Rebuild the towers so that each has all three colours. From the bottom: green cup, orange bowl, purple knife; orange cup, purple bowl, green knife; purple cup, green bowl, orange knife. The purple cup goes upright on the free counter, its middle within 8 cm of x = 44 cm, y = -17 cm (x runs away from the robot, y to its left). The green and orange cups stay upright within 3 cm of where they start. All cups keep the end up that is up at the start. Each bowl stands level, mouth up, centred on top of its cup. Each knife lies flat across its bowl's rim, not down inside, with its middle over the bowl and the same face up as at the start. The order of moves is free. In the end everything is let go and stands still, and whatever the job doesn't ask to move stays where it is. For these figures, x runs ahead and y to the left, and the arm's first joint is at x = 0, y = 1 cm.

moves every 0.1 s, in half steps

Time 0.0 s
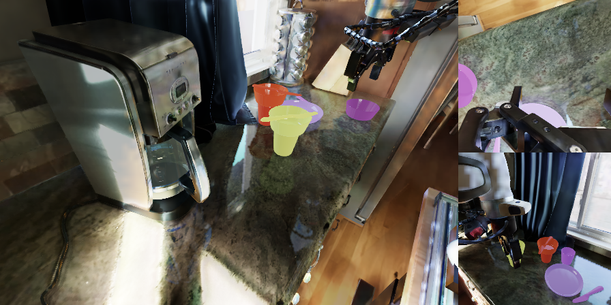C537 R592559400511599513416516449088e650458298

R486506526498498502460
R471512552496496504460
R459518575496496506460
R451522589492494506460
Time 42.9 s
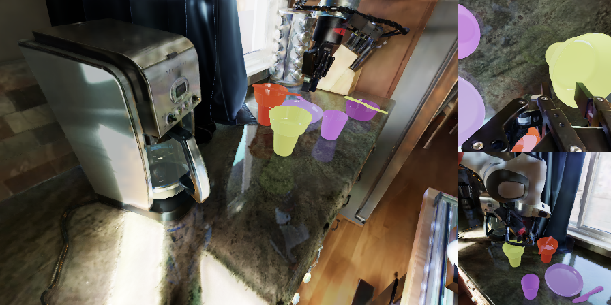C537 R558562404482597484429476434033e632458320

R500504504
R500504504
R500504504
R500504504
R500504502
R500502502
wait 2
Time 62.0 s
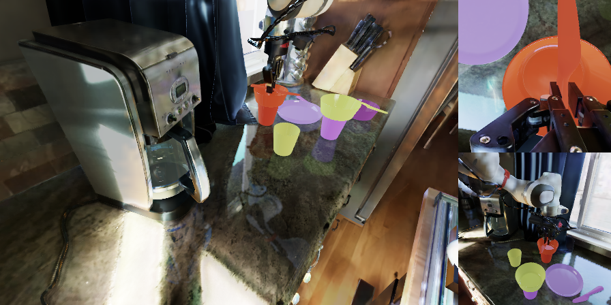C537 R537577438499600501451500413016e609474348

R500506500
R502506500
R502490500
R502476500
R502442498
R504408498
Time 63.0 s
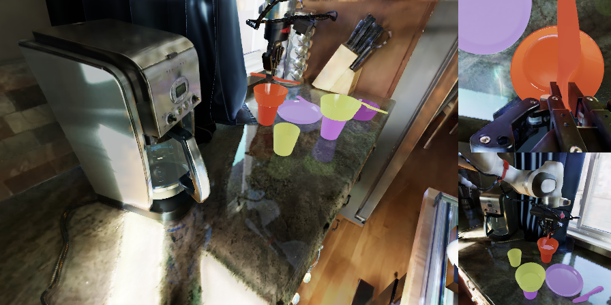C537 R536567439499600501451501413016e610473347

R512484486
R508488490
R506492492
R504498496
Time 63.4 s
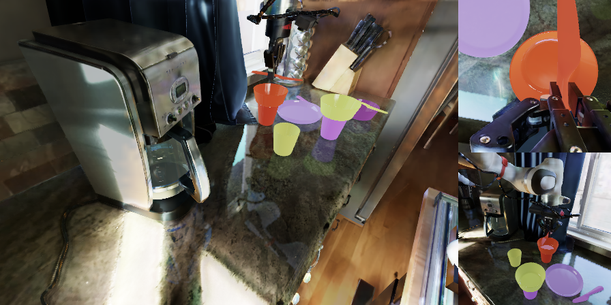C537 R537565438500600501451500413016e611472346

R502502496
R502504496
R500504498
R500502498
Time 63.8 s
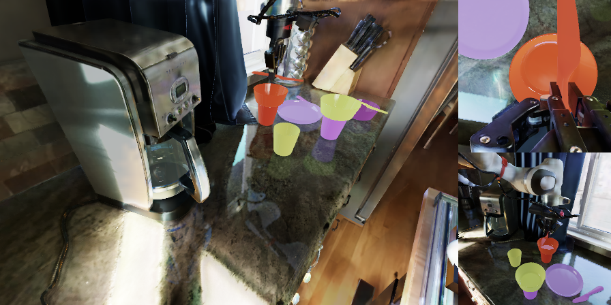C537 R538565438500600500451500413016e611472346

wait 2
R496498502
R496500502
R496500502
R496502502
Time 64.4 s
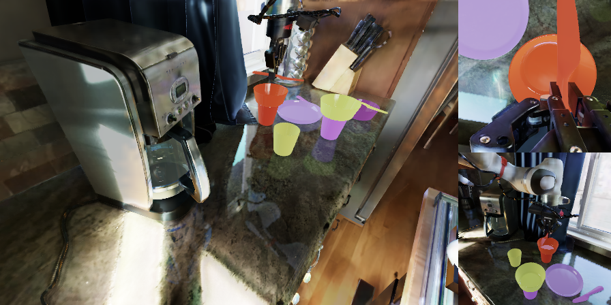C537 R538565438500600500451500413016e611472346

hold
hold
hold
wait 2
R528498490
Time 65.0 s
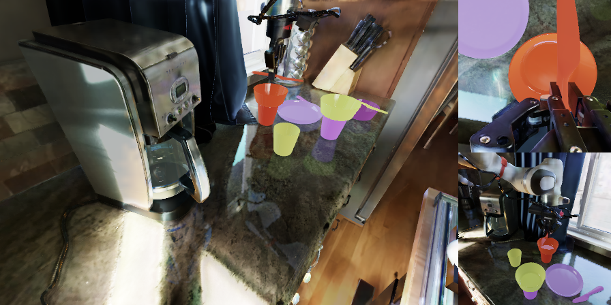C537 R538565438499600501451500413016e612471345

R556494479500504500490
R580490467500506500490
R593486459500508500490
R599484453500508500490
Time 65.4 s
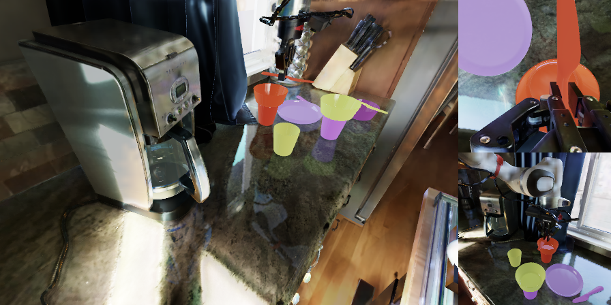C537 R547565435500600500448500415016e616467341

R601486451500508500490
R601490451500508502490
R601492453500506502490
R599494453500506502490
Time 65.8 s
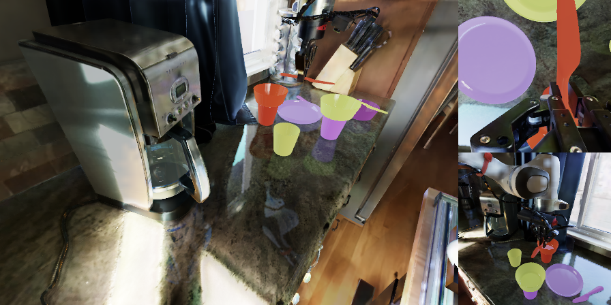C537 R562564429501600500443501418016e624462333

R599496453500506502490
R597500455500504504490
R595502457502504504490
R568500469
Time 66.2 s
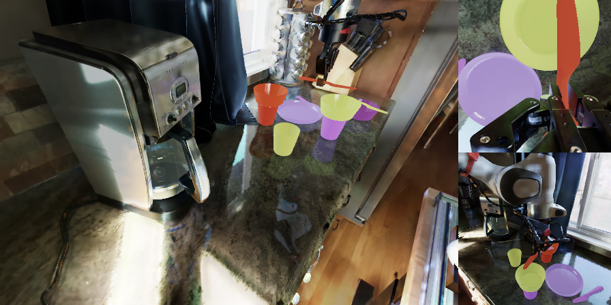C537 R574565424501600500440501420016e630459326

R558510471502500504490
R548518477502500502490
R546524481
R544522487
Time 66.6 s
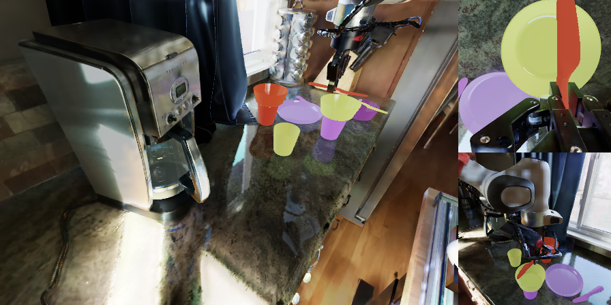C537 R582569419501600500437500422016e634458321

R540516492500498502490
R530508496
R520506502
R512506504
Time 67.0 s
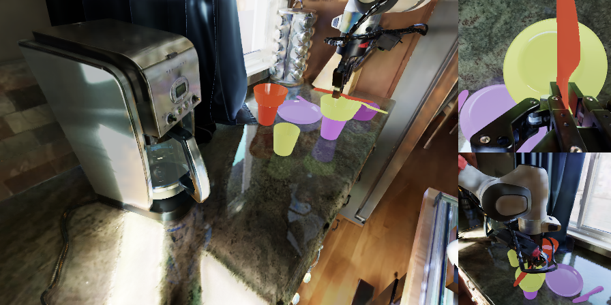C537 R586572417501600500437500423016e635457320

R506508506
R504510508
R504510510
R504510512
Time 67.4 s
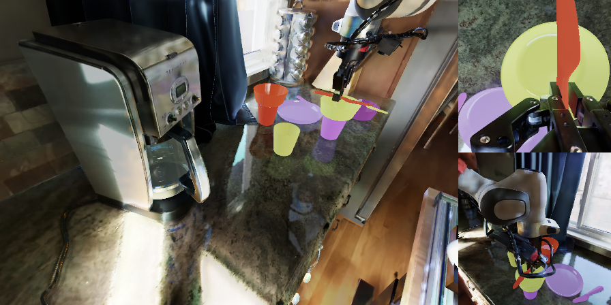C537 R586574416500600500437500423016e635457320

R502504512
R502502514
R502498516
R502498516
R502498516
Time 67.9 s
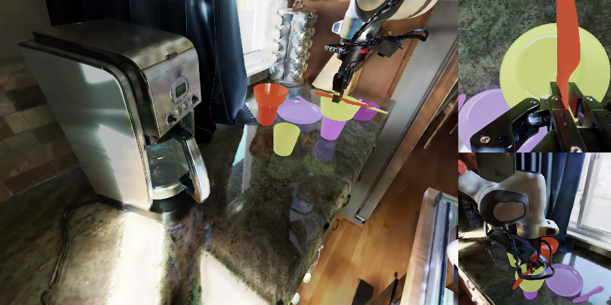C537 R587575416500600500437500422016e635457320

R502498516
R500498514
R496498512
R492498508
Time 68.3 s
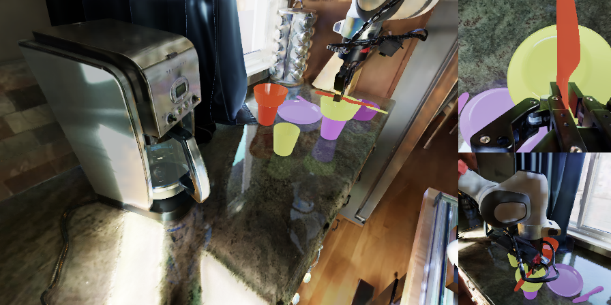C537 R588575418500600501438500421015e635457320

R492498504
R494500500
R496500498
hold
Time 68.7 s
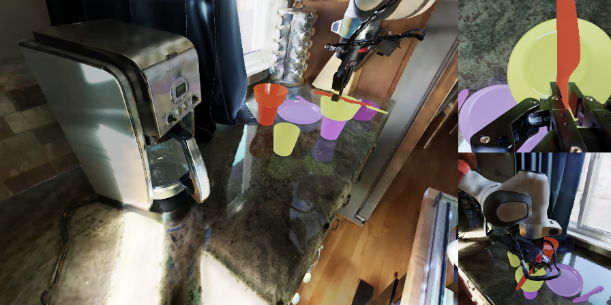C537 R587575418500600501439501421015e635458321

hold
R500498496
R500498496
R500498496
R502498496
R502498496
R502498496
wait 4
R504500498
R506502498
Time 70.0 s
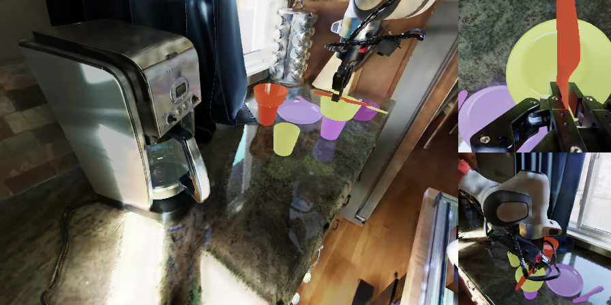C537 R587575418500600500438500421015e635458321

R506502498500500500517
R504502498500500500517
R504502496502500500517
R502502496502500500509
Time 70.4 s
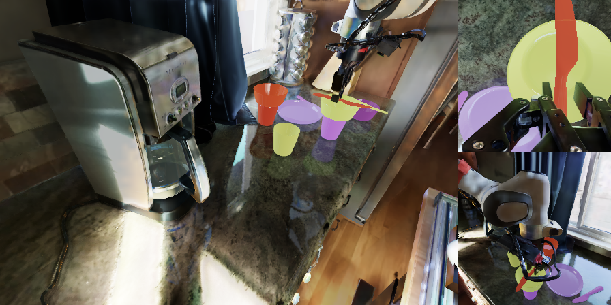C537 R587575418500600500438500421032e635458321

R504502496
R504502496
R502502496
R502500498
hold
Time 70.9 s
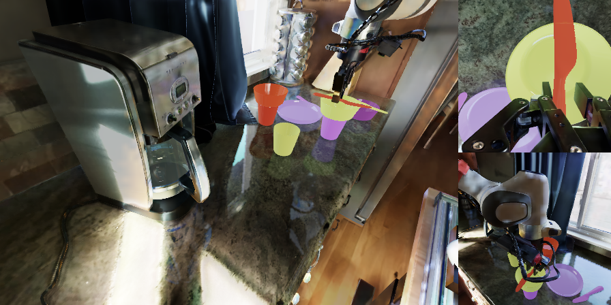C537 R587575417500600500438500421032e635458321

hold
hold
hold
R494466508498502500500
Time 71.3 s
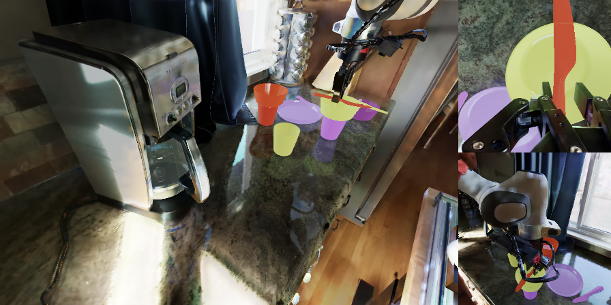C537 R587575417499600501438500421032e635457320

R486430514496502502500
R466422532494506504500
R447430547490508506500
R431450557486510508500
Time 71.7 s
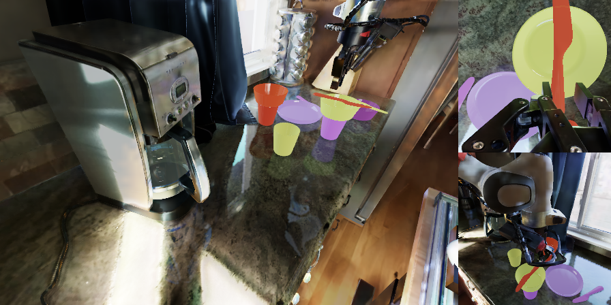C537 R584564421496600501437498422032e635457320

R439476549486508504500
R433496557484508504500
R427506563482510506500
R417506571480512508500
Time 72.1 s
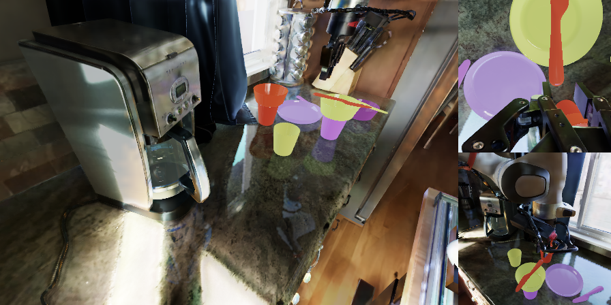C537 R576561428492600497435493425032e631459327

R429508559484510504500
R427510563484510504500
R423510563482510506500
R417510567482510508500
